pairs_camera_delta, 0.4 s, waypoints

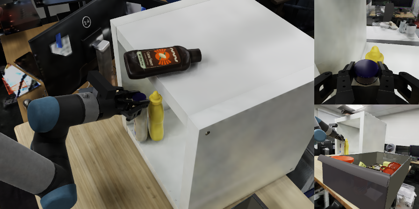R -51 -15 911, 73 -14 67, 61 57 -55, 37. Camera 847, 0 -70 -72

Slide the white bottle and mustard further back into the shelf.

position x=+27 y=-4 z=+4 rotation rx=+2.3 ry=-0.7 rz=-5.3 grip=-37
